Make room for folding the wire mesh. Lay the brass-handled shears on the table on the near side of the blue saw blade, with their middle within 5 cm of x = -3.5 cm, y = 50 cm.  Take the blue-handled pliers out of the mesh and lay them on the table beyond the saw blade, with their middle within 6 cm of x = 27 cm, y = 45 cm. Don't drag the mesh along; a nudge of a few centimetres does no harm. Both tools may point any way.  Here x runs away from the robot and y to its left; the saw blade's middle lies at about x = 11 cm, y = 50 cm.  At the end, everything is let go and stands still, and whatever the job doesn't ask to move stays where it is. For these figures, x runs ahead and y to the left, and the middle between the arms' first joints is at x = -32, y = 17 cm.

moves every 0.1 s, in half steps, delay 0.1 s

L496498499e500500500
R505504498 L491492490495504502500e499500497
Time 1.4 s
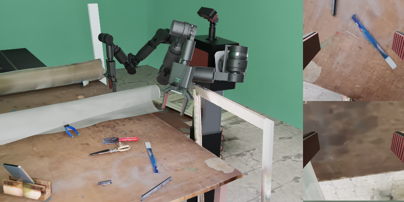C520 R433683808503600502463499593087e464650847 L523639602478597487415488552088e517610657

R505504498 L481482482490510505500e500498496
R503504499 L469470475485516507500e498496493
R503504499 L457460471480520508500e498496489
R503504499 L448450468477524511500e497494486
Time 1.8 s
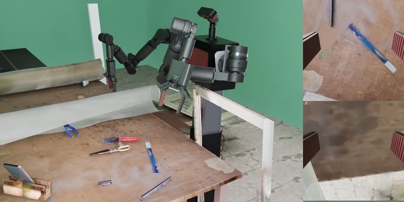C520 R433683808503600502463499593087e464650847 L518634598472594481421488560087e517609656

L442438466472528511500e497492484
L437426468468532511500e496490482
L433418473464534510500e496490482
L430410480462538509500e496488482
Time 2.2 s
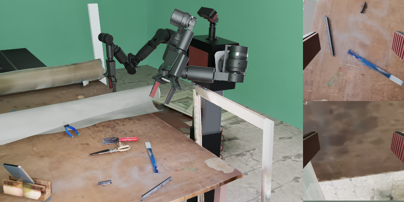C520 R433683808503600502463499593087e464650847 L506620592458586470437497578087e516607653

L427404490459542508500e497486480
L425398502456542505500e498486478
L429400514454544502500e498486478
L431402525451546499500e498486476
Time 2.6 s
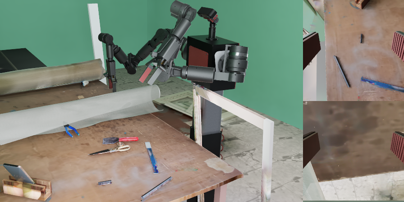C520 R433683808503600502463499593087e464650847 L490599591443572461464521591087e515604649

L432408539451544494500e498486476
L434416550450546490500e498484476
L440430559451546488500e500484478
L444442564450544486500e500486478
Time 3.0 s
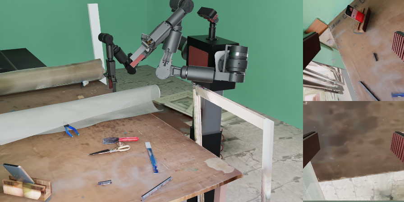C520 R433683808503600502463499593087e464650847 L476581600432560459497554584087e515601644

L448458570449542481500e501486479
L454474572453540478500e501484479
L460490573454538474500e501484479
L468502569455536472500e501484481
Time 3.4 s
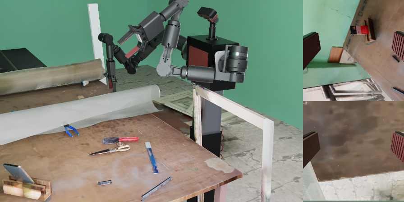C520 R433683808503600502463499593087e464650847 L466572616427555460530578555087e515597639

L472516562458534469500e503486482
L476528557463530469500e502486484
L484536549465528468500e502488484
L489540541467526468500e501488485
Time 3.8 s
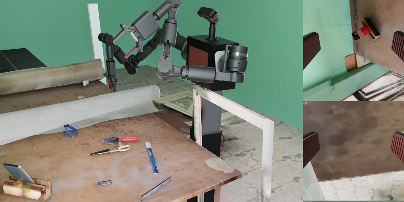C520 R433683808503600502463499593087e464650847 L461575627429559460554581523087e515595636

L494544534471522470500e503490486
L498546529474518471500e502492488
L500544522478516473500e502492490
L501542515481514476500e501494492
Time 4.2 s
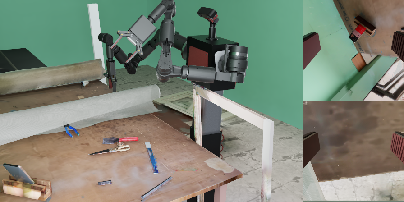C520 R433683808503600502463499593087e464650847 L460583635436564458572569495087e516592633

L503536510486510480500e501496492
L504530506489506483500e502496494
L502522505492504486500e501498496
L501514503496502492500e501500498
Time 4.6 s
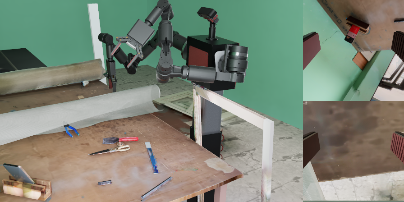C520 R433683808503600502463499593087e464650847 L461590638443569455582554480087e516591632

L499508502e501502498
L497504501
L497504501
L497504501
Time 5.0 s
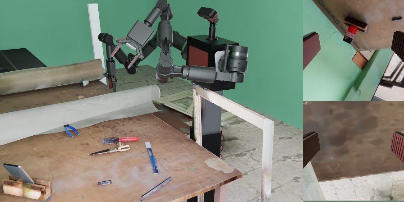C520 R433683808503600502463499593087e464650847 L461591638445570454583552479087e516590631

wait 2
L496500505499502502500e501500498
L485494511497508503500e502496494
L471490521492512505500e502490490
L458486533485518507500e503484486
L449488545480524508500e504480482
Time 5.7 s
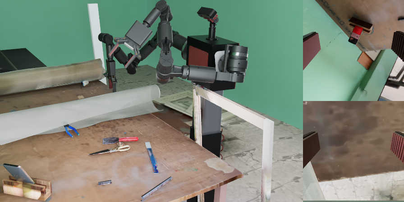C520 R433683808503600502463499593087e464650847 L457591641440566455580553472087e517589630

L444498554478528507500e506476479
L441512561475532504500e507474475
L440530563472534500500e509472476
L443554562472534496500e510470474
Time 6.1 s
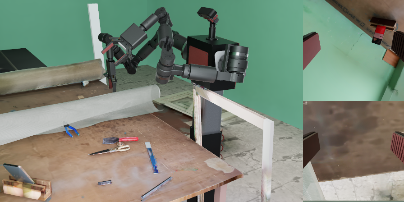C520 R433683808503600502463499593087e464650847 L446591652430558458571550450087e518585626

L447584557472534489500e512470474
L455612545475532482500e512470473
L465636530479530477500e512472473
L478656507482526474500e514472469
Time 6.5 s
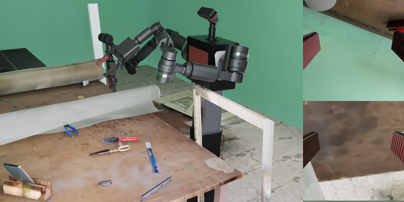C520 R433683808503600502463499593087e464650847 L435607665424556466557533425087e520579621

L494672483486520469500e515476471
L511676466489514466500e514480473
L525678450494510466500e514482473
L536670437500506466500e515484471
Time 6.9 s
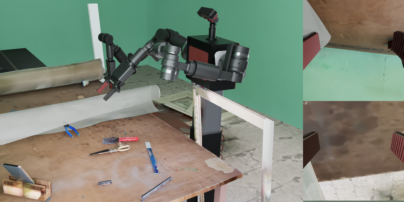C520 R433683808503600502463499593087e464650847 L434647663435570472548511413087e523574614

L546658428504500467500e515486471
L552638430505496470500e511490476
L554618435505496474500e510492478
L552598440508494479500e510492480
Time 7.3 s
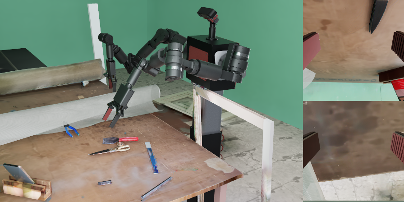C520 R433683808503600502463499593087e464650847 L443679649452584475549502413087e526571609

L545576448506492483500e508494484
L533552463504494489500e506498489
L518530479502496494500e503500493
L507510492e501500496
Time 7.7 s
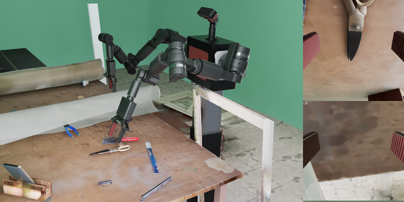C520 R433683808503600502463499593087e464650847 L452693640463590477552500415087e527570606

hold
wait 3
L496510499500500500473
L494518498500500500473
L494520498500500500479
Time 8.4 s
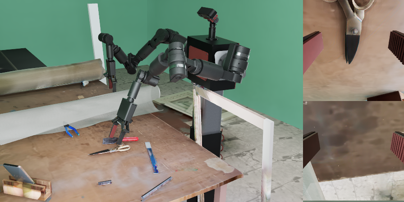C520 R433683808503600502463499593087e464650847 L453695640464590477552500415072e527571606

L494518498
L494516498500500500506
L494514498
L494512498
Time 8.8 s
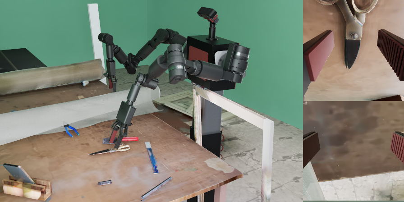C520 R433683808503600502463499593087e464650847 L452699640464590477552500415058e526573607

L496512499
L496510499
L496510499
L496508499
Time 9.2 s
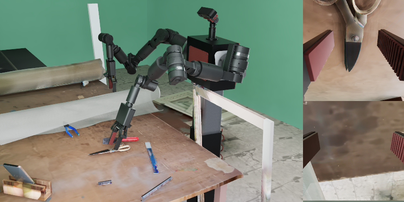C520 R433683808503600502463499593087e464650847 L451701639464590477552500415058e525574607

L498508499
L498506499
L498506499
L498506499
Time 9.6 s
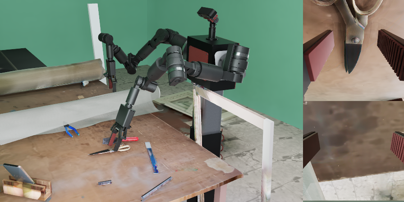C520 R433683808503600502463499593087e464650847 L450702639464590477552499415058e525575608

L498506499
L498504499
L498504499500498500500
L498504499
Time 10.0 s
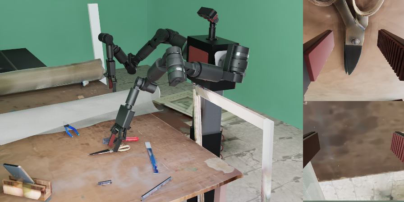C520 R433683808503600502463499593087e464650847 L450703639464590477552500415058e525576608

L498506499
L498506499
L498506499
L498504499
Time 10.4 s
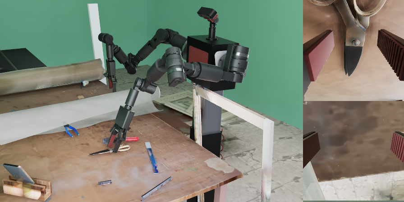C520 R433683808503600502463499593087e464650847 L450704639464590477553499415058e524576609

L498504499
L498504499
hold
hold
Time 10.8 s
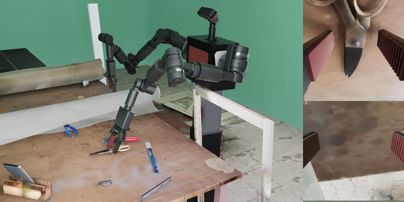C520 R433683808503600502463499593087e464650847 L449705639464590477553500415058e524577609

hold
hold
L499500502500500500460
L500500500500500500460
L500500500500500500460
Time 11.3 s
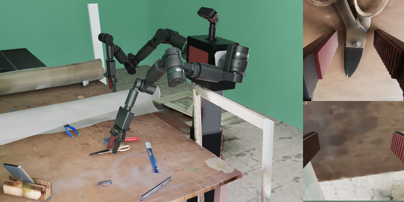C520 R433683808503600502463499593087e464650847 L449705639464590477553500415040e524577609

L500500500500500500470
L500500500500500500470
L500500500500500500470
L500488500
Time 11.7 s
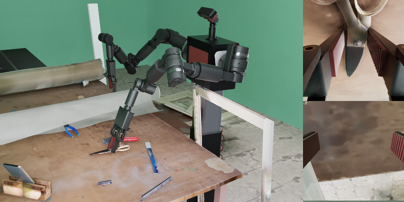C520 R433683808503600502463499593087e464650847 L449705639464590477553500415031e524577609

L501476498
L501470498
L500470500
L500470500
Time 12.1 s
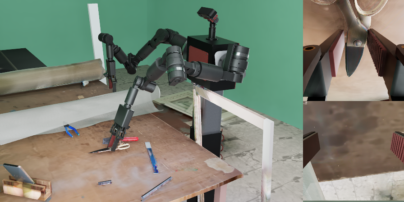C520 R433683808503600502463499593087e464650847 L449702638464590476553499415031e525575608

L500468500
L498468499
L498470499
L501470498499496504490
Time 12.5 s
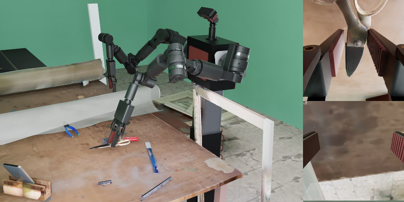C520 R433683808503600502463499593087e464650847 L449695638464590476553499416031e526572607

L506470496496492505490
L508472495496494505490
L507470494496494505490
L507470494496494505490
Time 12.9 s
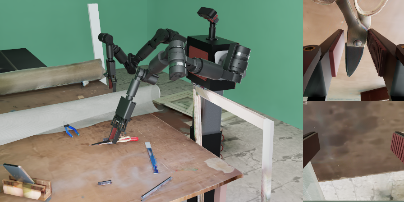C520 R433683808503600502463499593087e464650847 L451691637463589473557499418031e527569607

L504470495496494505490
L505470493496494505490
L507470494496494505490
L507470494496494505490
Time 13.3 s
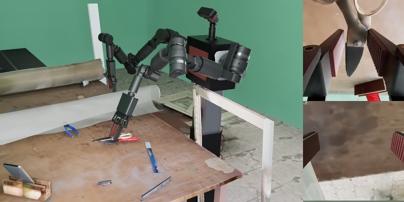C520 R433683808503600502463499593087e464650847 L453684635462587468562499421031e528566607

L507472494496494505490
L507472494498494506490
L507470494498494506490
L507468494496494505490
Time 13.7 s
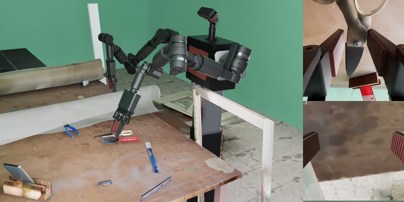C520 R433683808503600502463499593087e464650847 L455679633460585464566499425031e529563607

L507470494496494505490e501500496
L507472494496494505490e502504494
L508474495496494505490
L503484497
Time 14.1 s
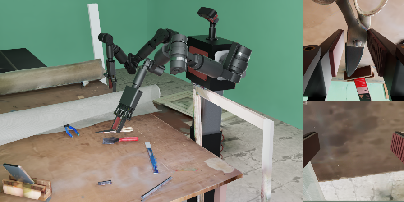C520 R433683808503600502463499593087e464650847 L457673632459582460569499428031e530563606

L498494499
hold
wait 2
L504500501502498501490e500500500
L513508500504492500490e500500500
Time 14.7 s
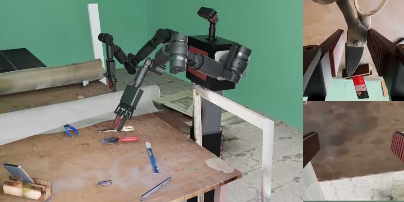C520 R433683808503600502463499593087e464650847 L457672632459582459570500429031e530562607

L525518501509482499490e499502502
L538526501511474498490e497502501
L551532502514468497490e498504499
L563536502517462496490e501504498
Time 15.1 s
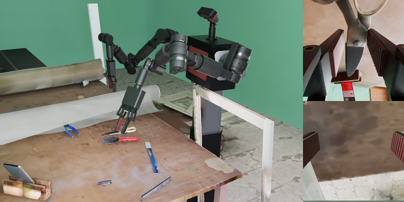C520 R433683808503600502463499593087e464650847 L461675632464584459578503438031e530562607

L574540502517456496490e501504498
L581540505517450496490e498504499
L589540508515448495490e499504497
L595538510515444495490e498506499
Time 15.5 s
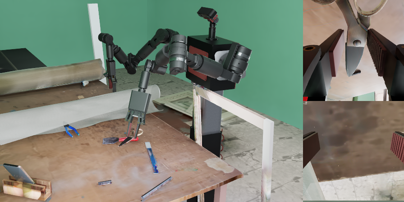C520 R433683808503600502463499593087e464650847 L478684633481590461596509473031e529563607

L598534511511440493490e499506497
L602530513509440493490e498506499
L601526514507442492490e498504499
L599522516504442491490e498506499
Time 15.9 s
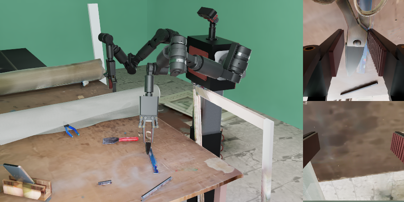C520 R433683808503600502463499593087e464650847 L496690635499593464599507514031e529564606

L594516516499442491490e497508501
L592512517497446490490e498506499
L585508517496452492490e499504497
L574504515496458492490e501502498
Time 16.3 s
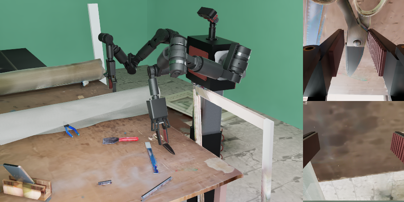C520 R433683808503600502463499593087e464650847 L518694639520593469581502558031e529566606

L561500514496464492490e501502498
L549498512496470494490e500504500
L538498508495480496490e500502500
L524500505497488497490e500502500
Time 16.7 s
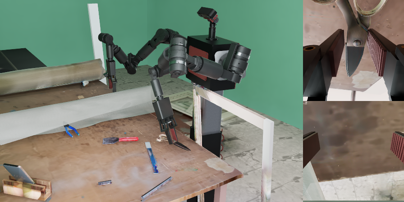C520 R433683808503600502463499593087e464650847 L530694642531591473564501577031e529566606

L509500504e500502500
hold
hold
hold
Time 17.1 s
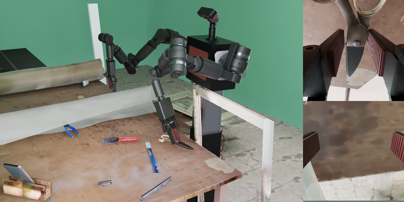C520 R433683808503600502463499593087e464650847 L532694642533590473561501579031e528567606

hold
L500510500
L500518500
L501520498
L500518500
L500516500
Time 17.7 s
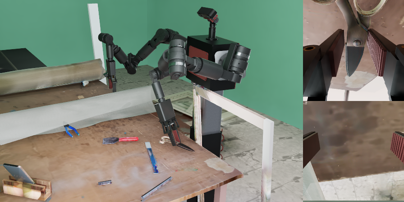C520 R433683808503600502463499593087e464650847 L533697643534590474561500579031e528568607

L500514500e499522491
L500512500e500522489
L502512501
L500512500
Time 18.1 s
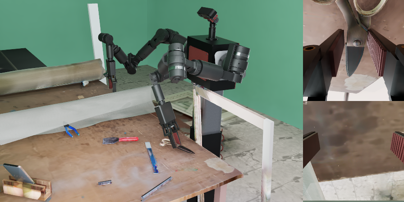C520 R433683808503600502463499593087e464650847 L534700642534590473561500579031e527572606

L500510500
L500510500
L498508499
L501508498e502516490
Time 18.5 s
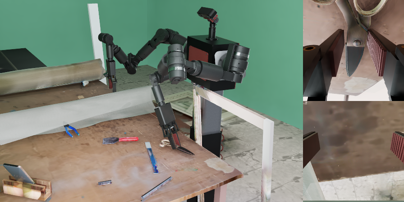C520 R433683808503600502463499593087e464650847 L533702643534590474561500579031e526573606

L500506500e502518490
L502506501
L500506500
L500506500
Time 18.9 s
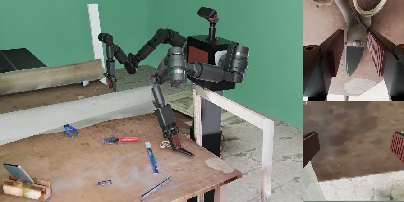C520 R433683808503600502463499593087e464650847 L533703642534590473561500579031e526575605

L498506499
L498504499
L500504500e501514492
L500506500e502518490
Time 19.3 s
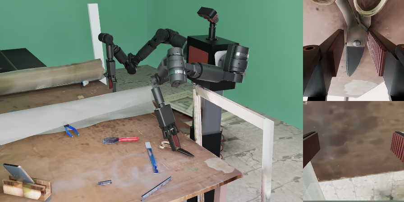C520 R433683808503600502463499593087e464650847 L533704642534590473561500579031e526576605

L500506500
L500506500
L500506500
L498504499
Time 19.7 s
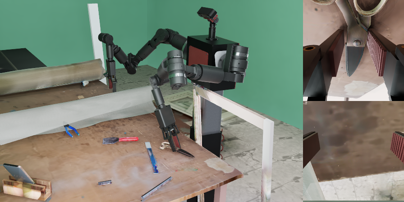C520 R433683808503600502463499593087e464650847 L533705642534590473561500579031e526578604

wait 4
L500500500502500501540
L499498502502500501540
L497488501500500500540
L498476499500500500529
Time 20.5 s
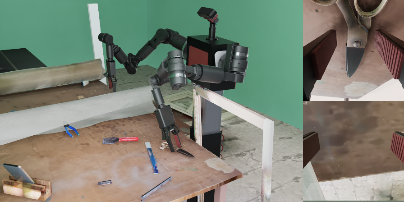C520 R433683808503600502463499593087e464650847 L533705642534590474561500579051e526578604

L498472499500500500513
L497474501500500500506
L499474502e507500488
L500472500e508502484
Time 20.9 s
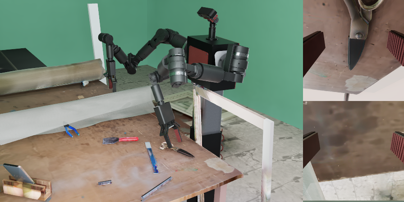C520 R433683808503600502463499593087e464650847 L532700642534590473561501580079e527576603

L500472500
L500472500
L499472502
L499472502
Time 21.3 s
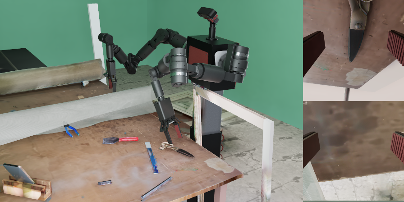C520 R433683808503600502463499593087e464650847 L533693642534590473561501579079e529575601

L498470499
L500480500e506504489
L500492500e503510493
hold
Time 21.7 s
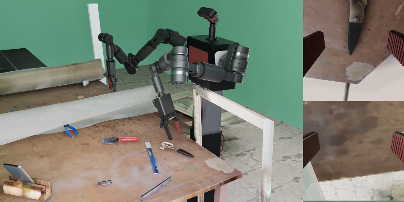C520 R433683808503600502463499593087e464650847 L533688642534590474561500579079e530573600

hold
hold
L494504500499502502500e499500502
L476510495497502507500e499498504
L456516488497504514500e498496506
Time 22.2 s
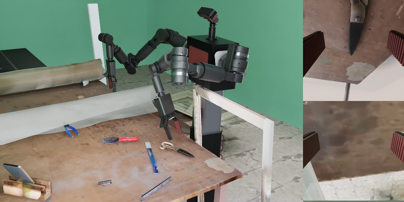C520 R433683808503600502463499593087e464650847 L532688642533590473561501579079e530574599

L434520484495506519500e497494507
L415522483493508525500e493492512
L396524482493510531500e492490516
L381520481493514536500e494488517
